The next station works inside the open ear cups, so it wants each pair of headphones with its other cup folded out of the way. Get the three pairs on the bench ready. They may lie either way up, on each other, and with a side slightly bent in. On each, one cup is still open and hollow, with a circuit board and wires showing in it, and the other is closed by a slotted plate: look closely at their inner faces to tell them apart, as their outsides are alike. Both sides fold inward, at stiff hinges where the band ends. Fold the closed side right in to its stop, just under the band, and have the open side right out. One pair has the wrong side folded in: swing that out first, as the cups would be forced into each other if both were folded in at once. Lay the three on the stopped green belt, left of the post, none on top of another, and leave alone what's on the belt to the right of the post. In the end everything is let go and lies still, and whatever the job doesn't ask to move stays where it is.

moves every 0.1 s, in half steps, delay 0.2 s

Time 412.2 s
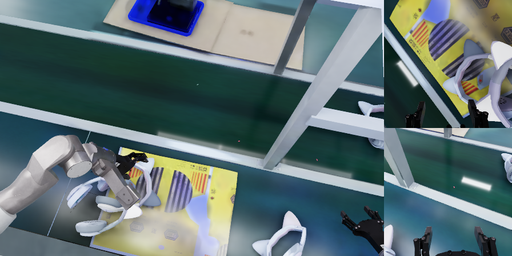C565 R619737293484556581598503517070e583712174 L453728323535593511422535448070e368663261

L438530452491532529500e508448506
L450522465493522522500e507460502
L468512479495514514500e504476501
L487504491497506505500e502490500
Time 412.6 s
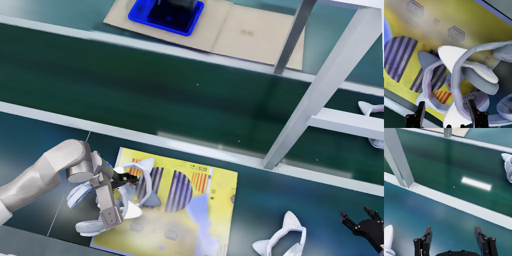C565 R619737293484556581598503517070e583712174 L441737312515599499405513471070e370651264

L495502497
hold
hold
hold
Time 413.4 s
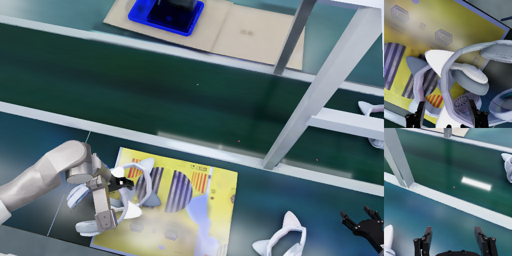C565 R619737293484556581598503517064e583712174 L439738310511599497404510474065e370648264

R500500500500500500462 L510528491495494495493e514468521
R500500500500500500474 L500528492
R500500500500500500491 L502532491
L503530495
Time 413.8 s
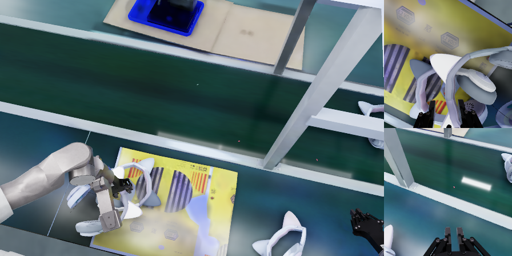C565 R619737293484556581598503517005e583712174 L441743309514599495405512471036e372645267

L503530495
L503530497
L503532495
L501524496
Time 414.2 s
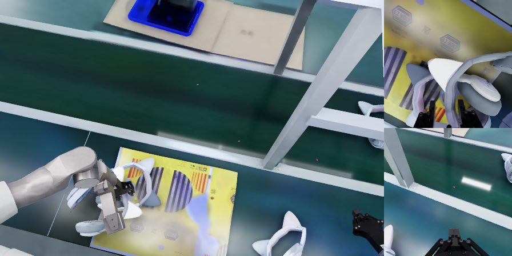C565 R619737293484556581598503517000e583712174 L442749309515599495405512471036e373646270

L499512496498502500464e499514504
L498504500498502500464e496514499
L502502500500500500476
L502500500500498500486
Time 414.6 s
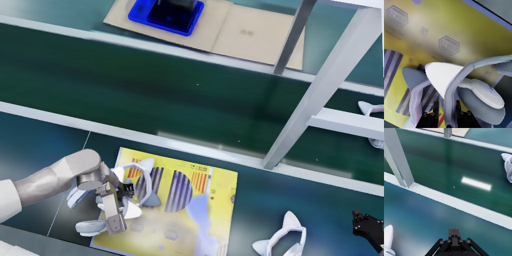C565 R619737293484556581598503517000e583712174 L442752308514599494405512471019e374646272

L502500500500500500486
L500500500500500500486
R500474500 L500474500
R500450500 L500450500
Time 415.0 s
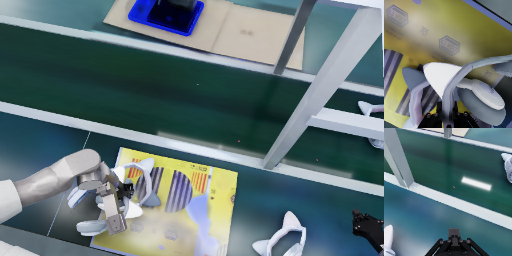C565 R619737293484556581598503517000e583712174 L442753308514599494405512471014e373647271

R500434502 L505436505
R500436502 L505434505
R500460502 L505460505e501476489
R500484502 L504486507e506468500
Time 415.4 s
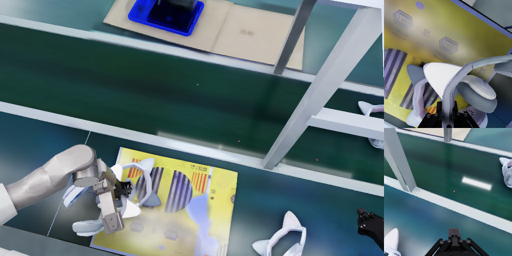C565 R619728293484556581598504517000e585711175 L441743308513599493405511471014e371649267

L494498501
hold
hold
hold
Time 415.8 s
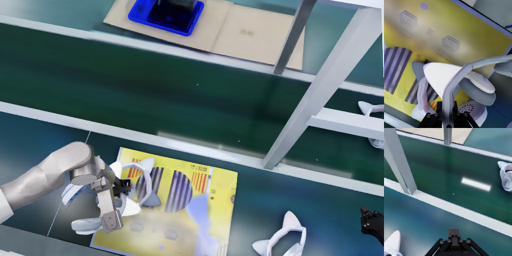C565 R619725293484556581598503517000e586711175 L442740308514599494405512471014e371646266

L502500500500496498490e500500500
L509500502497486495490e500504498
L516498506491472490490e498508499
L522496513486456487490e498512499
L525496518483444484490e495514497
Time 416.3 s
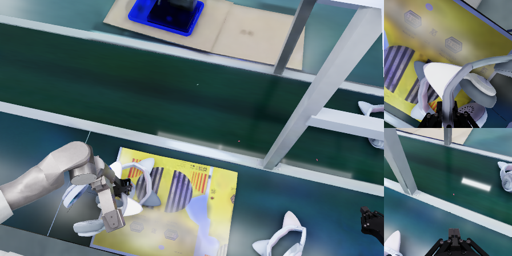C565 R619725293484556581598503517000e586711175 L443740308517598493408513464014e371646266

L524496521479436483490e495514495
L519496526475430484490e495516495
L514496530471426485490e495518495
L507498527465424486490e494520493
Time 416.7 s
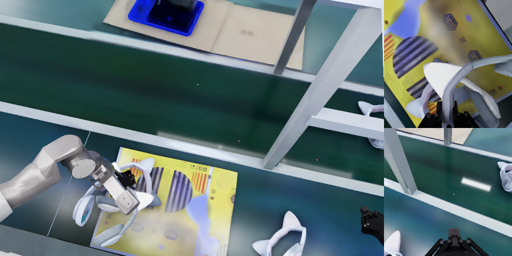C565 R619725293484556581598503517000e586711175 L449739312532594489432515428014e370649265

L502500524462424489490e495522495
L497502519458426490490e495520495
L494504510457432492490e497520495
L491504506457438494490e497520495
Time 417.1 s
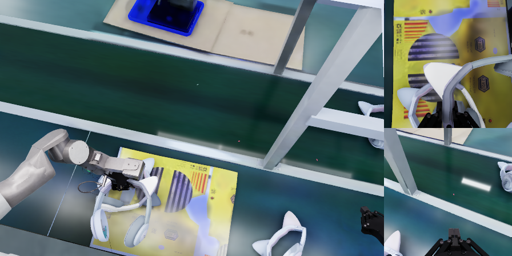C565 R619725293484556581598503517000e586711175 L451738316547587487482496402014e370652264

L494502500457448494490e497518495
L493500496462456495490e497516497
L496500493468464496490e497512497
L499498494474476496490e499510496
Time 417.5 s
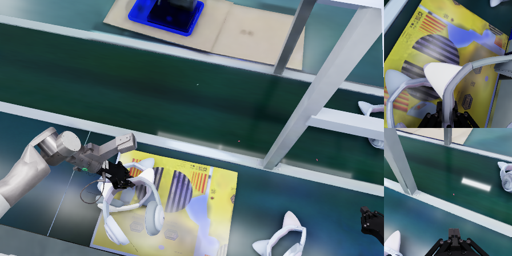C565 R619725293484556581598503517000e586711175 L450738316557580483522465409014e369656263

L499500496485486498490e500506500
L499502496494494500490e500504498
hold
hold
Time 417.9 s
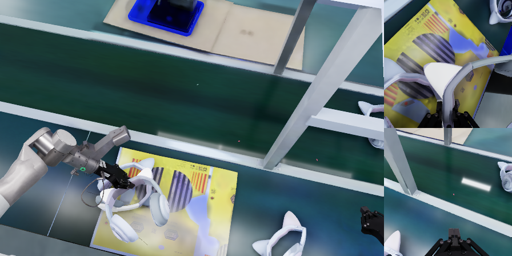C565 R619725293484556581598503517000e586711175 L449738315561577480534452419014e369657263

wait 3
R497502503e500502502
R481504513502494501500e500504506
R459510527505488503500e501510512
R438516539506484507500e501514520
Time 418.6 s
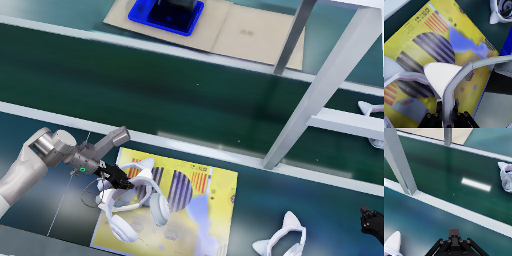C565 R618725294483555582598503518000e586711175 L449738315561577480535452420014e369658263

R418516550508478508500e501518527
R397514557510472508500e501522535
R378512562511468510500e502524541
R359506563513466511500e501524545
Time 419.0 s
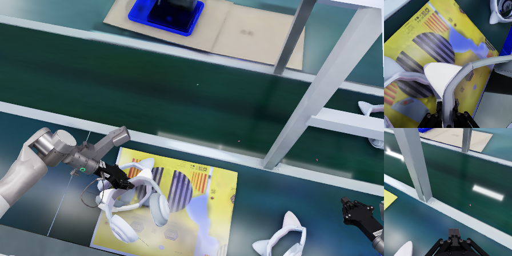C565 R605727302470550581595505531000e587714180 L449738315561577480535452420014e369658263

R344500559515462511500e500524549
R331494551517458508500e501524553
R323488543518456508500e502522557
R318482530519454510500e503518559
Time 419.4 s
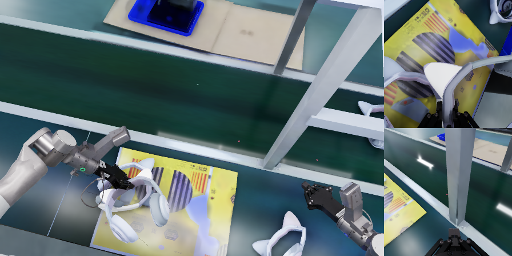C565 R575728314447540575583507555000e587718189 L449738315561577480535452420014e369658263

R316478514518454508500e503516561
R318476499518454506500e503512561
R322476483518454506500e503510561
R335478470517456504500e503506559
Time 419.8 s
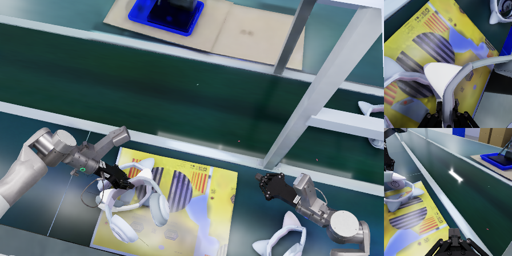C565 R539724319424528558561502579000e588721200 L449738315561577480535452420014e369658263

R349482458516458504500e502504557
R363484450515460502500e503500553
R381488446513462501500e503498551
R399492443513466501500e503498545
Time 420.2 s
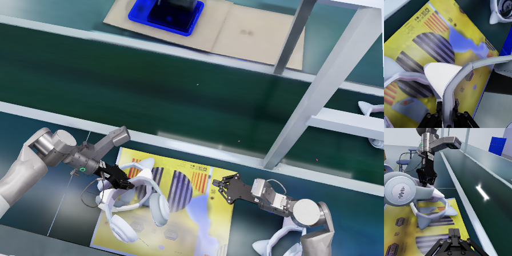C565 R507720312408520535534493594000e589722211 L449738315561577480535452420014e369658263

R419498449511472501500e501496537
R439502456506478500500e501496529
R456502466504484499500e502498522
R474500480504490499500e499498513
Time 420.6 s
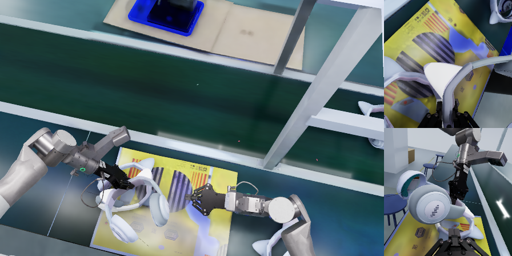C565 R488719301403517515513486598000e589722220 L449738315561577480535452420014e369658263

R490500492e500500506
hold
hold
hold
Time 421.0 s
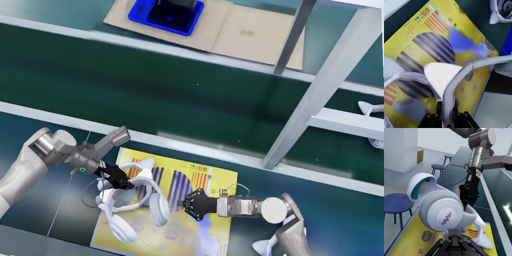C565 R484719297402517510507483598000e589722222 L449738315561577480535452420014e369658263

hold
R481498497
R463496491
R445494477500504500500
R436498469502506500500
R453500471
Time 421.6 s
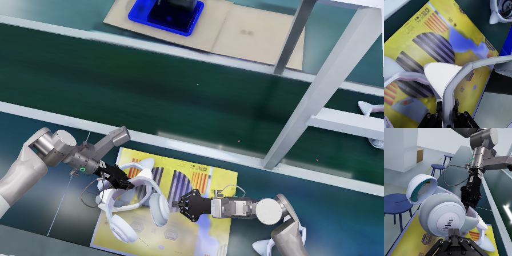C565 R479719297402518511508483598000e587723223 L449738315561577480535452420014e369658263

R455502478500502500500
R448506482501506498500
R435506479500506498500
R434510486500506498500
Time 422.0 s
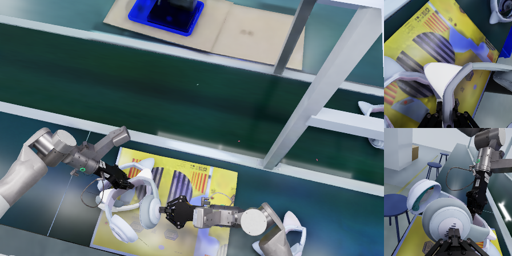C565 R469720293403519515512481598000e583725221 L449738315561577480535452420014e369658263

R436512494501506498500
R438516501501506498500
R438520510500506500500
R440524517500506498500
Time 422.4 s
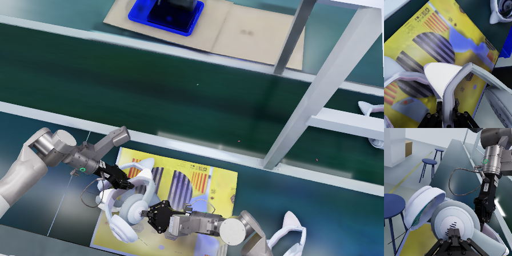C565 R457722292405521521517480597000e575728222 L449738315561577480535452420014e369658263

R447528526501506498500
R450526531501506498500
R470516520
R488504509 L505498495
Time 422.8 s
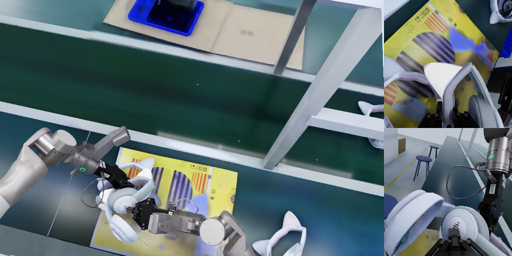C565 R446727296406522525520479596000e567731225 L449738316561577481535452419014e369658263

R516470506 L508496492
R533442506 L508496492
R543420508 L502500493
R545422505 L498504499
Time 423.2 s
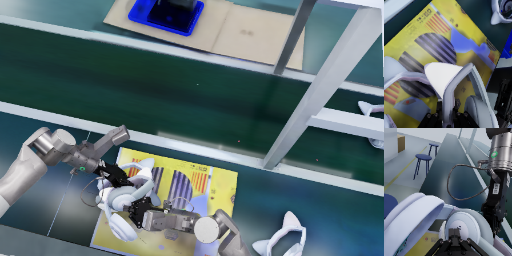C565 R445725297406524525521480596000e565731227 L449737316561577481535452419014e369658263

R542422502 L497502503
R542422502
R525452502
R509482502
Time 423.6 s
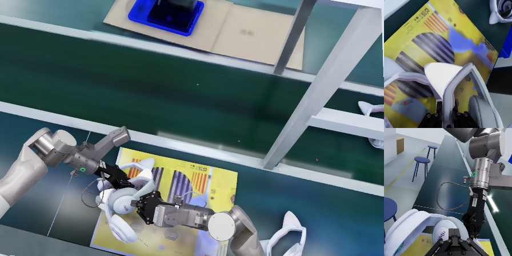C565 R453710297406523526521480596000e569729230 L449738315561576480534452420014e369658263

hold
hold
L498500509502498500490e500504500
L494500533508492500490e500510498
L487498569518484499490e499520494
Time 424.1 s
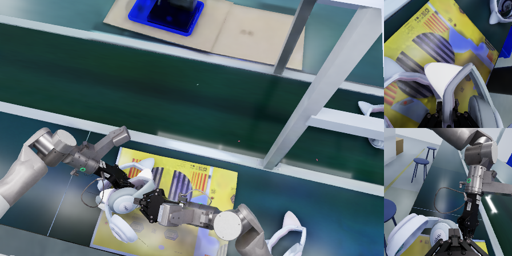C565 R455706297406523526522479595000e570729231 L449738315561576480535452420014e369658263

L479492604526476497490e499532494
L467482636532470498490e499544494
L452472661536462497490e501556496
L433468674541454498490e505568495
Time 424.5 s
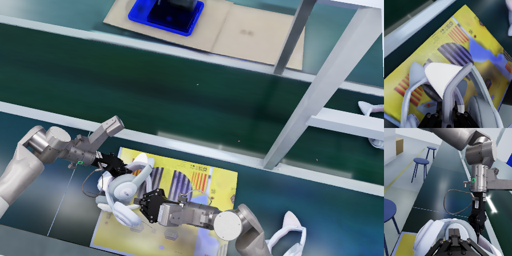C565 R455706297406523526522478595000e570729231 L445738331563578499545463419014e368663262

L414464679540446496490e508572498
L396454681540442494490e516572506
L379448680537438493490e522576515
L367452666535434491490e531578525
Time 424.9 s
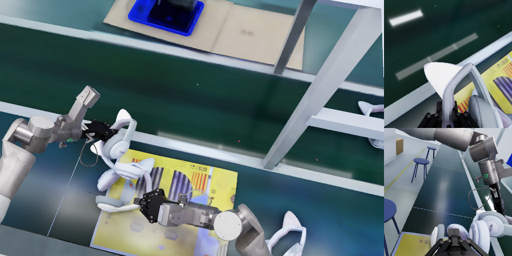C565 R455706297406523526522479595000e570729231 L430732366556572541571484432014e370675262

L360462647531432490490e539578531
L359476625524430488490e549574539
L366492605517432487490e556568550
L381512584509434485490e564560556
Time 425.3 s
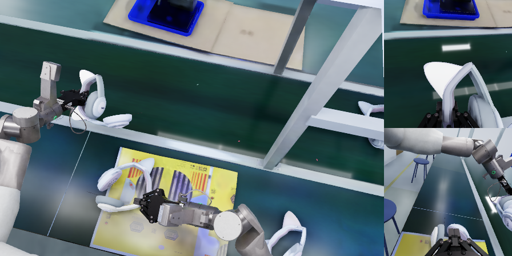C565 R455706297406523526522479595000e570729231 L402725398529557577595492470014e376690266

L403532566502438483490e572550562
L432546550498442484490e576540565
L462558539492448485490e580530564
L494562526488456485490e583520566
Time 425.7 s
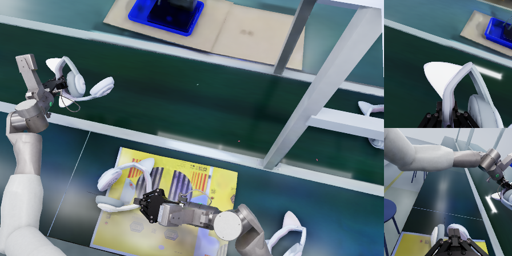C565 R455706297406523526522479595000e570729231 L377731414494553585598485516014e389702277

L519560518486462485490e582508562
L538556513482466488490e579500558
L553548507481472490490e576490555
L565536504482480492490e570486548
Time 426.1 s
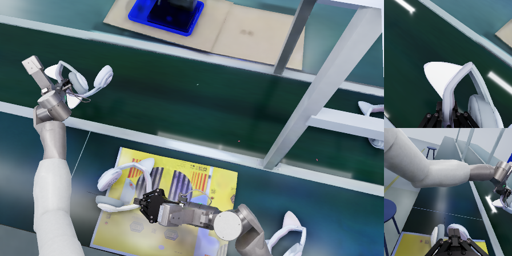C565 R455706297406523526522479595000e570729231 L375745417474563573586481548014e405706289

L566528500482484494490e564484539
L562518499484488496490e554482534
L555510498489492499490e543484524
L541504498492494500490e531488517
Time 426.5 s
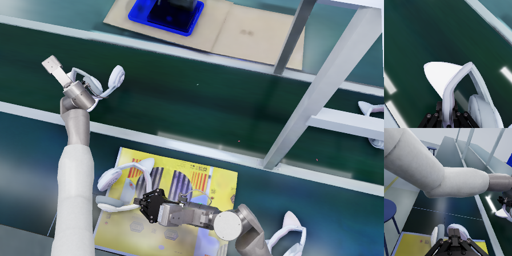C565 R455706297406523526522479595000e570729231 L387754416466574559577486562014e418704298

L525500500496496499490e519490512
L509494504e508494506
L500494502
L498496500
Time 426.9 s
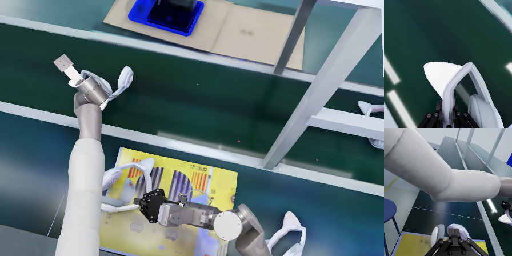C565 R455706297406523526522479595000e570729231 L394756415465577553575489565014e424702301

L499496502
L499496502
L499496502
L499496502
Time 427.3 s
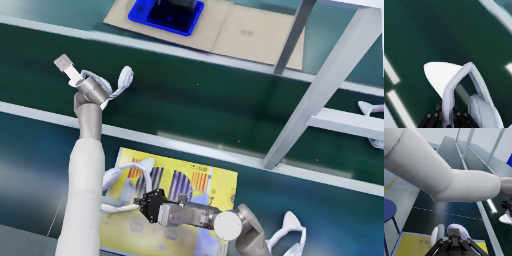C565 R455706297406523526522479595000e570729231 L394756415465577553575489566014e424702301

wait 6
L500512500
L500524500
L500532498
L501532498
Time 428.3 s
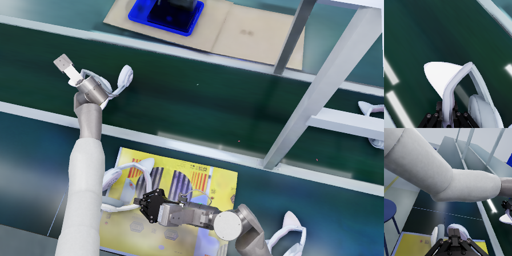C565 R455706297406523526522479595000e570729231 L394756416465576554574488566014e424702301

L501522498
L501510498498500500516
L502502500498500500516
L502500500500500500514
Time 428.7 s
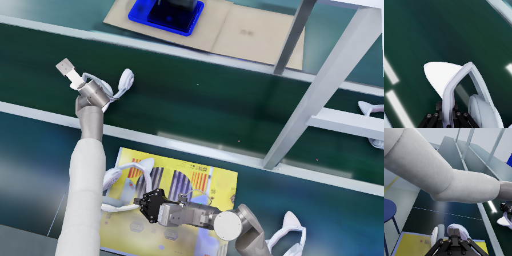C565 R455706297406523526522479595000e570729231 L394761416465577554574488566015e425701301

L501504498
L501506496
L501506498
L501504498
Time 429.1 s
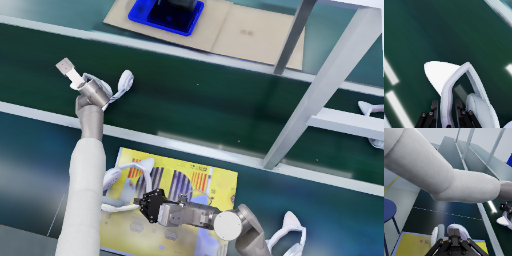C565 R455706297406523526522479595000e570729231 L394760416465576554574488566029e425701301

L508456492
L513406484
L512396491
L510416491
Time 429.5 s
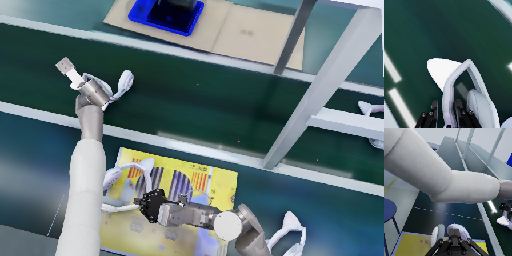C565 R455706297406523526522479595000e570729231 L395756414464578552574490566029e425703300

L507460494
L502486500
hold
hold
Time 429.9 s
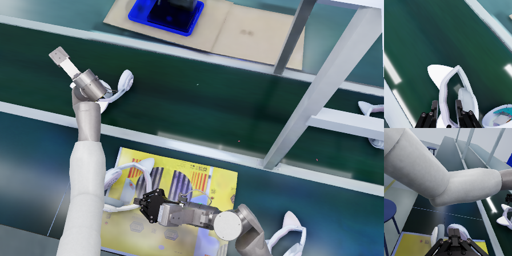C565 R455706297406523526522479595000e570729231 L396742413464577554574488566029e425704299

L502500501e500500500
L509498510502504500500e498498500
L518494522506510500500e494496501
L526488530510512499500e492494502
L534486537510516499500e491492504
L544484544512520499500e489488505
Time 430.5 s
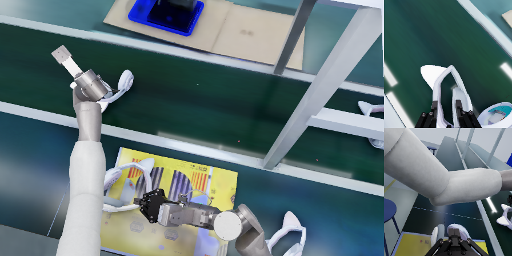C565 R455706297406523526522479595000e570729231 L399742415468575557577486562029e424704299

L552482549515522500500e487488505
L556484550516526500500e485488506
L562486548516528500500e484486504
L565488543515530500500e483484506
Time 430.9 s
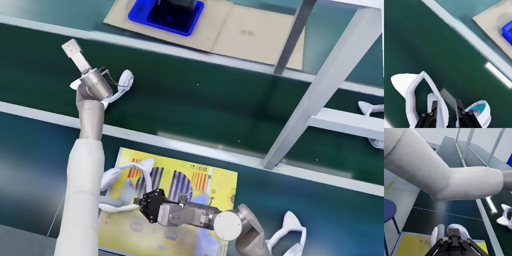C565 R455706297406523526522479595000e570729231 L410739425479569569585479548029e422702300

L570490540515534500500e481482507
L569494534515536500500e479482505
L566500524515536500500e478482504
L564506515512536499500e478482504
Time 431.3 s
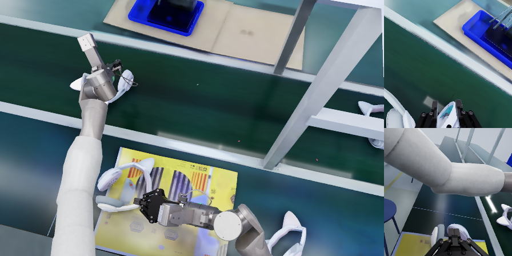C565 R455706297406523526522479595000e570729231 L425737434498561579593473524029e419699301

L559512506510538499500e478480504
L553514497509538502500e478480504
L545520489507538502500e478480502
L538524478504538501500e478480502
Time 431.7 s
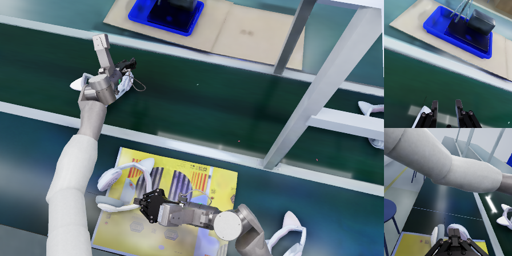C565 R455706297406523526522479595000e570729231 L440738436522553582595470494029e415696302

L525528469502536501500e477480500
L515528463502536501500e477482498
L507530455500534502500e477482498
L497530449499532502500e477482498
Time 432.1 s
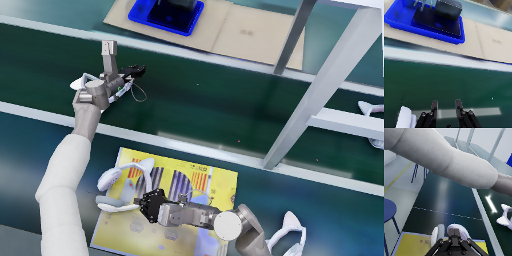C565 R455706297406523526522479595000e570729231 L450742431545550574589469467029e410692302

L492530444497532503500e479482497
L483530442497530503500e481484499
L477526442497528503500e483484498
L473524441494526501500e485486498
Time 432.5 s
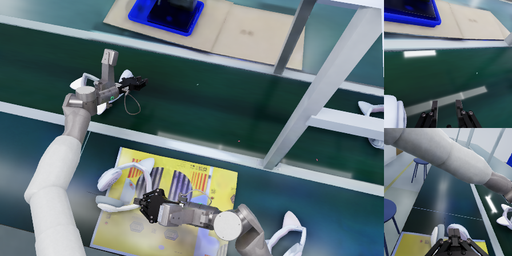C565 R455706297406523526522479595000e570729231 L452748420562550560578468446029e406689301

L471520443494524501500e487486497
L468518448494520501500e487488497
L469514452495518503500e487490497
L473510459495514503500e489492497
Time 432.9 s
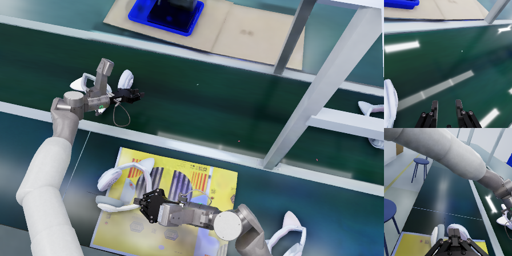C565 R455706297406523526522479595000e570729231 L448752407572552546566465434029e403686301

L477506467496512501500e491492496
L483504475496508501500e494494500
L486504487e496496499
L495500495e498498499
